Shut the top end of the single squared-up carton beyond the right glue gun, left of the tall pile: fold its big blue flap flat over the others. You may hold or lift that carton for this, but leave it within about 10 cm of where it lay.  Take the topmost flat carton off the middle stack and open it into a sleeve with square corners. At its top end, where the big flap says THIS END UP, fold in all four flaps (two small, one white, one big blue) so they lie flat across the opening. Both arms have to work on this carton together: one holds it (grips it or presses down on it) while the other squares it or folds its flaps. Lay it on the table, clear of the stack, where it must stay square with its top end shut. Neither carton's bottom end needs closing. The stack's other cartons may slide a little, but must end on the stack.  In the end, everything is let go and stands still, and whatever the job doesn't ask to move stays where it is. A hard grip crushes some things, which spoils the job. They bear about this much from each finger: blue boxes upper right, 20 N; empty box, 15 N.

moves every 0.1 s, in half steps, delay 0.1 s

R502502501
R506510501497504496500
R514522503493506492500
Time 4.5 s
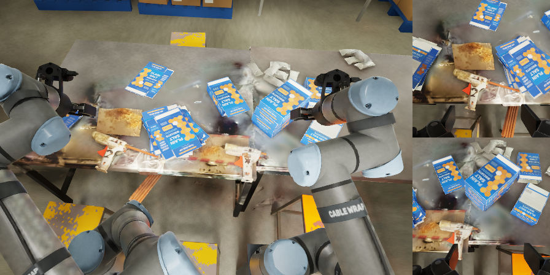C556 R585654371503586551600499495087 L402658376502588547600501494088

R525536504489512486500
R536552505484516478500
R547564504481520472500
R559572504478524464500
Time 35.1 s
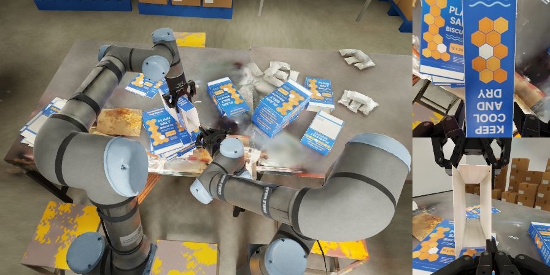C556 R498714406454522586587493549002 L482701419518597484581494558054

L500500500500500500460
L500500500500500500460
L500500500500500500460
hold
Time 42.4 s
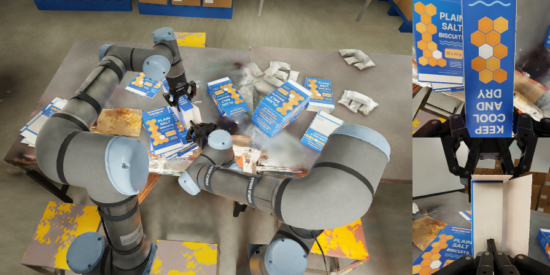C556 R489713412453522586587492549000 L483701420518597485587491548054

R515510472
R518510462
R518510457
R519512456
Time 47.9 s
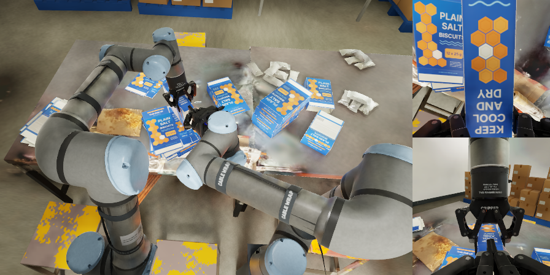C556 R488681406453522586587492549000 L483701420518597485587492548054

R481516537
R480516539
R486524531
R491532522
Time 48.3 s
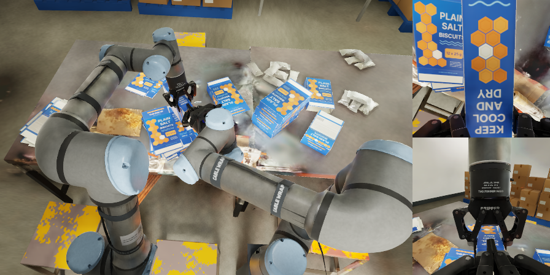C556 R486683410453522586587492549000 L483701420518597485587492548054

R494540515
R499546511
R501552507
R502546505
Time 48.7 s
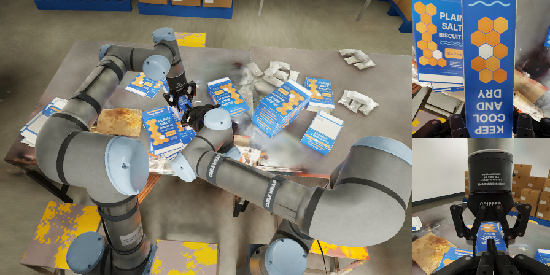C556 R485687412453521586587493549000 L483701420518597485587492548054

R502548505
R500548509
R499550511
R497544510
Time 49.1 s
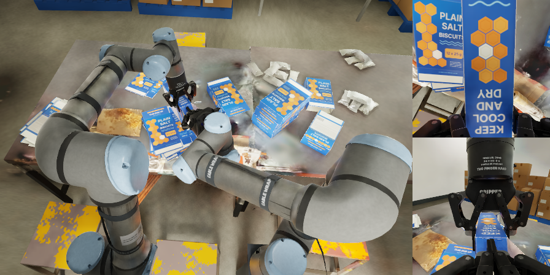C556 R485692413453521586587493549000 L483701420518597485587492548054

R499544506
R503546504
R504550500
R504546500
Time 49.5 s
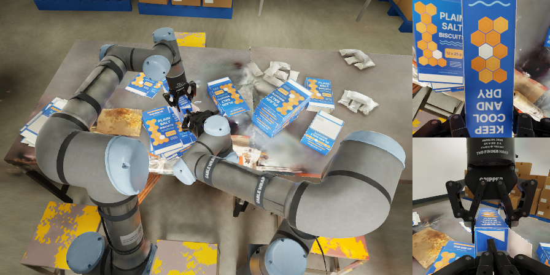C556 R485697413453521586587493549000 L483701420518597485587492548054

R504536500
R503524499
R508514488
R513506480
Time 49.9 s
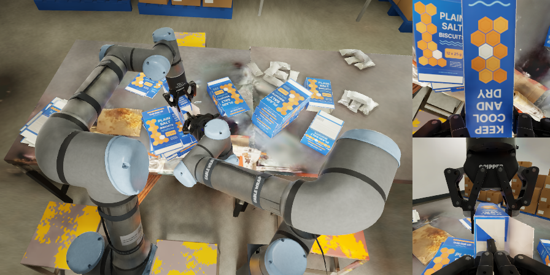C556 R486701413453522586587493549000 L483701420518597485587492548054

R518502469
R521498464
R521498464
R522498462
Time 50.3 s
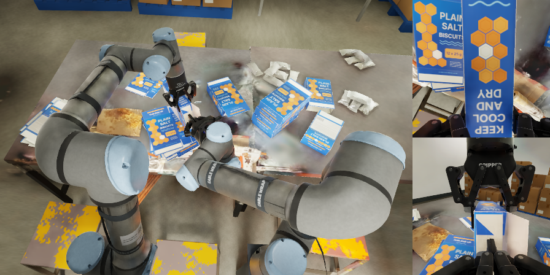C556 R488701410453522586587492549000 L483701420518597485587492548054

R522498462
R523496460
R526496459
R522496462
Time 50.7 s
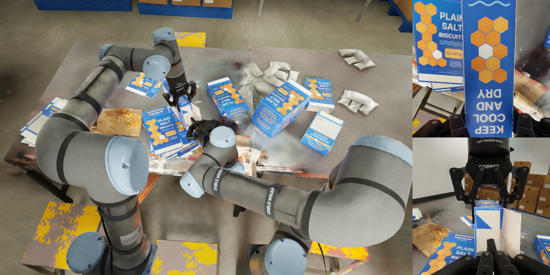C556 R490700406453522586587492549000 L483701420518597485587492548054

R528496476
R533496488
R540496501
R544496507
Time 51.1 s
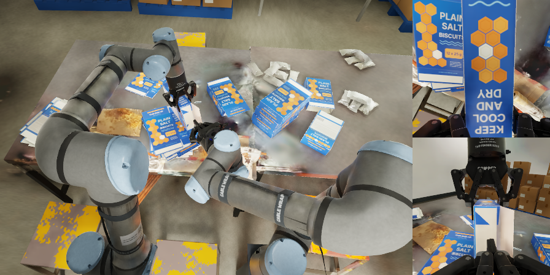C556 R494700403453522586587493549000 L483701420518597485587492548054

R537498508
R536498514
R536500517
R538500522
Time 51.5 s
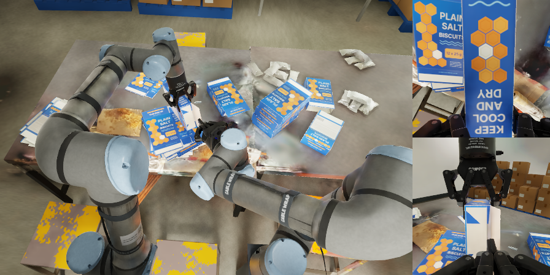C556 R498699404453522586587493549000 L483701420518597485587492548054

R539498525
R540496527
R536496526
R521502529
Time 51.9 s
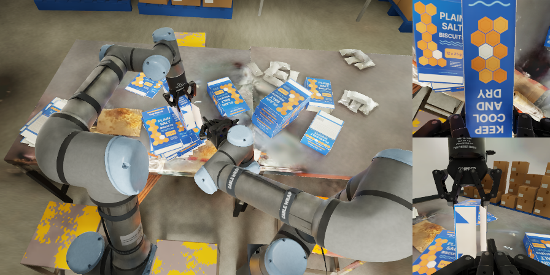C556 R503699407453522586587492549000 L483701420518597485587492548054

R506506532
R490508536
R482510538
R478512538
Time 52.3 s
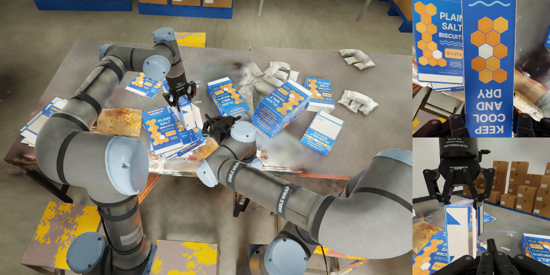C556 R504699411453522586587492549000 L483701420518597485587492548054

R470510527
R463510515
R458510503
R454510494
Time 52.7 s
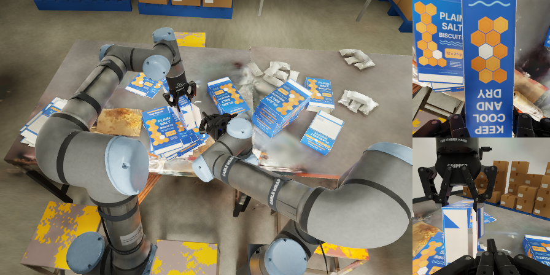C556 R500700414453522586587492549000 L483701420518597485587492548054

R453510491
R452508489
R456508489
R455508495
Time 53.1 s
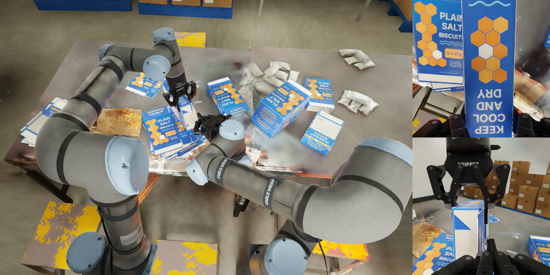C556 R495701413453522586587492549000 L483701420518597485587492548054

R455510499
R454510506
R452512509
R460510508
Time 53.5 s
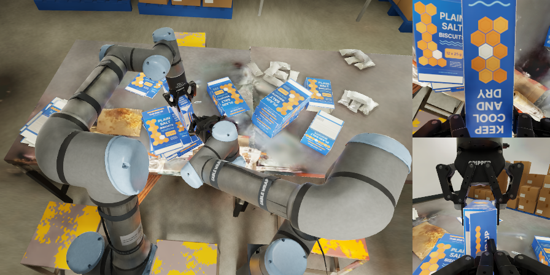C556 R490702412453522586587492549000 L483701420518597485587492548054

R462510503
R465508498
R473506495
R482504495
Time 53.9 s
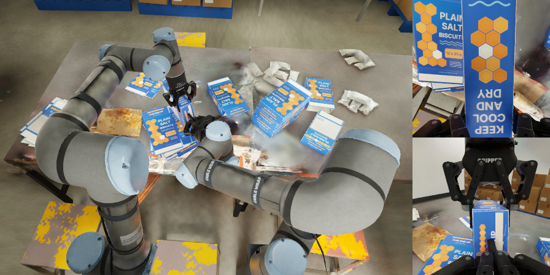C556 R486703413453522586587492549000 L483701420518597485587492548054

R493498487
R504494479
R511490470
R515488467
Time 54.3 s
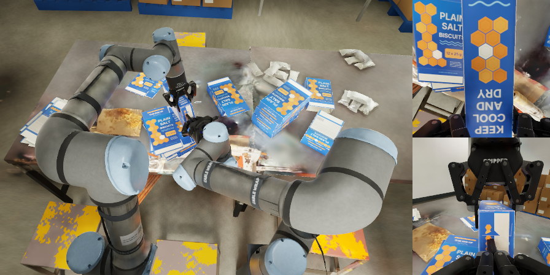C556 R485702412453522586587492549000 L483701420518597485587492548054

R516488470 L500488500
R516488474 L500476500
R516488479 L500464500
R516488481 L499456502
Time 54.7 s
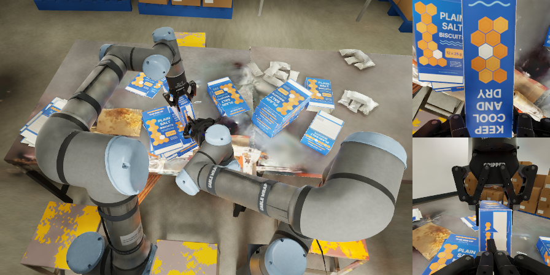C556 R487701408453522586587492549000 L483700420518597484587492548054

R516488481 L500450500
R515488483 L500450500
R515488485 L500450500
R511492488 L500460500
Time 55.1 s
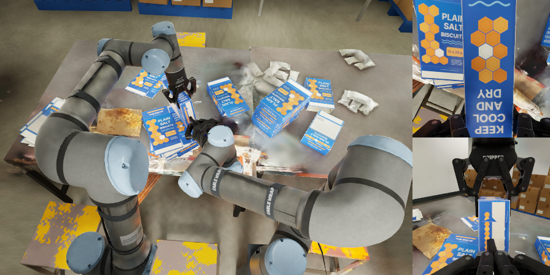C556 R489699406453522586587492549000 L483694420518597484587492548054

R510494489 L500464500
R510494489 L500466500
R510494489 L500468500
R508494488 L500468500
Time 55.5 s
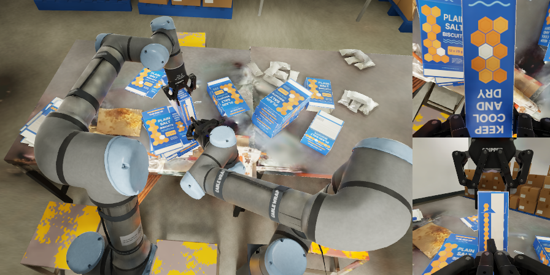C556 R490698405453522586587492549000 L483691420518597484587492548054

R507494490 L498470499
R507496490 L498472499
R506496492 L498474499
R506496492 L500474500
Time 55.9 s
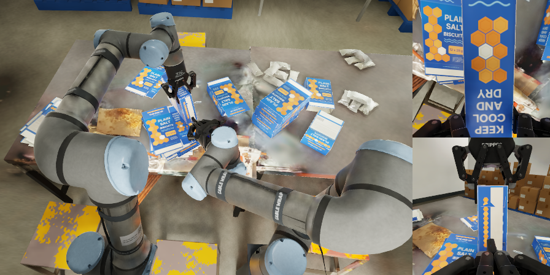C556 R491697404453522586587492549000 L483688420518597484587492548054

R506498492 L500476500
R505498494 L500478500
R505498494 L500482500
R505498496 L500484500
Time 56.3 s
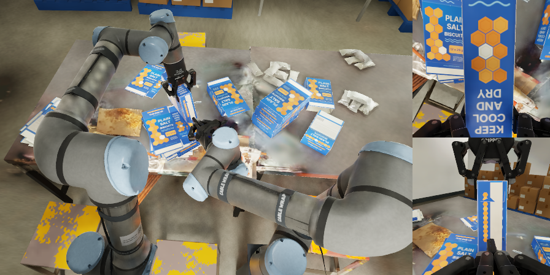C556 R492696403453522586587492549000 L483685420518597484587492548054

R503498495 L500484500
R503498495 L498486499
R503500495 L498486499
R503500495 L498488499
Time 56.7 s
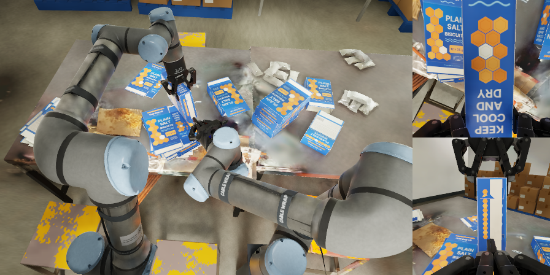C556 R492696403453522586587492549000 L483684420518597484587492548054

R502500496 L500488500
R502500496 L500488500
R502500496 L500488500
R504500497 L500488500
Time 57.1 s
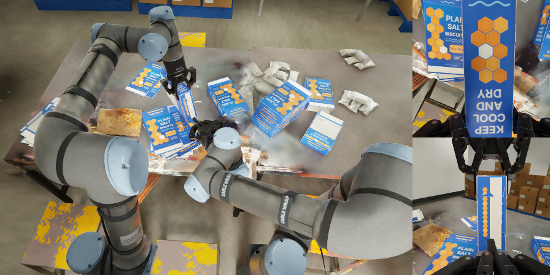C556 R492696402453522586587492549000 L483683420518597484587492548054

R504500497 L500488500
R504500497 L500488500
R502498496 L500490500
L500492500
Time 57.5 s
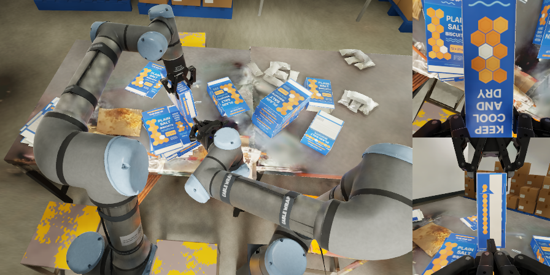C556 R493696402453522586587492549000 L483682420518597485587492548054

L500494500
L500496500
hold
hold
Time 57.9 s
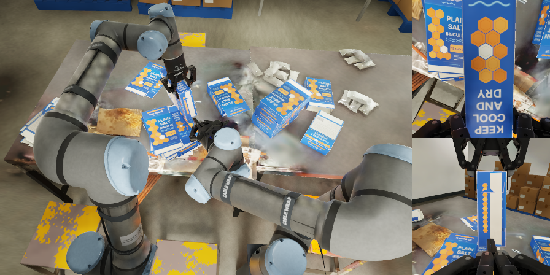C556 R493695402453522586587492549000 L483681420518597485587492548054

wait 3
L499504506
L492512528502496496490
L485524560506490492490
L472542601512484486490
L456558642516476481490
L435574681521470477490
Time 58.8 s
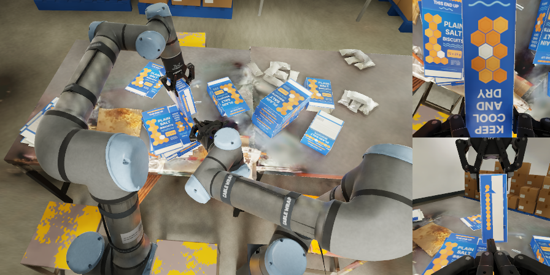C556 R493695402453522586587492549000 L481684429522597489585487552054

L411590711525466473490
L385600735530462468490
L401582685525470474490
L379586694527468474490
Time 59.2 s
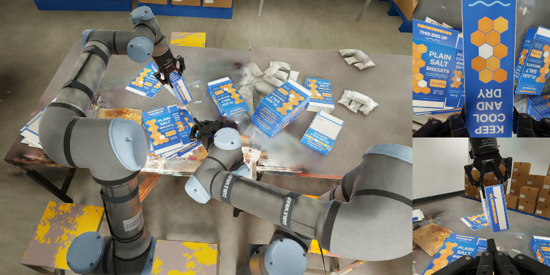C556 R493695402453522586587492549000 L470694454534594503574471561054

L351592700533466472490
L375574658525472477490
L344584669531468475490
L314592672536466474490
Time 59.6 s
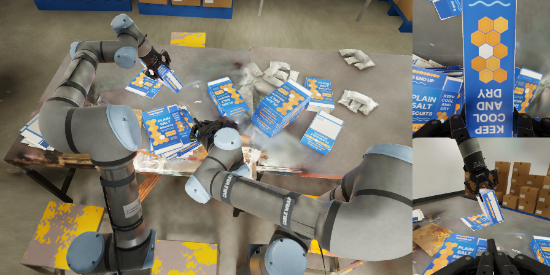C556 R493695402453522586587492549000 L455703475542589519562457565054

L346574636529474479490
L313584639534472477490
L287588633536470478490
L326572601530476482490
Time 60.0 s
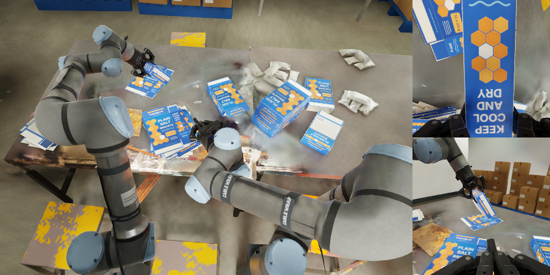C556 R493695402453522586587492549000 L434712494547581536549442565054

L299578596534474482490
L281580582537474481490
L258586570541474483490
L305570550534480486490
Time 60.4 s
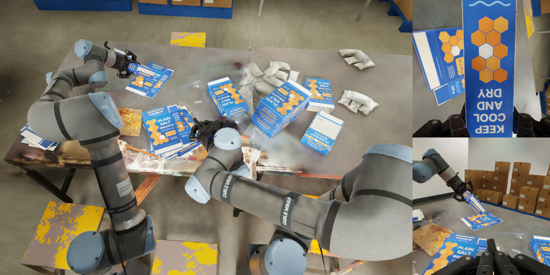C556 R493695402453522586587492549000 L409721506548570553537429560054

L303570533533480488490
L308568518532482490490
L306570505534482491490
L314568494533484492490
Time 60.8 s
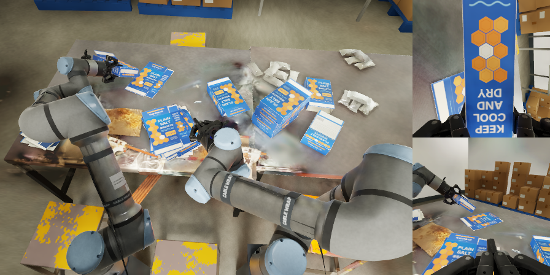C556 R493695402453522586587492549000 L385729510546559566529420552054

L335562484531486493490
L364552479525488495490
L402538481518492496490
L438526486511494497490
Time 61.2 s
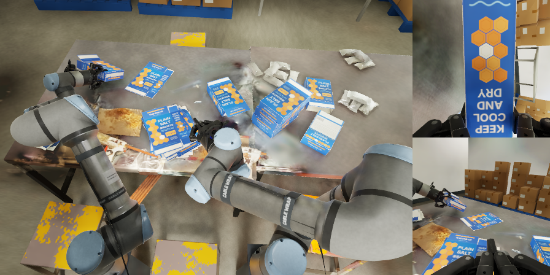C556 R493695402453522586587492549000 L366736509543549576525413543054

L464518490505498498490
L482512495
L493508496
L496506498
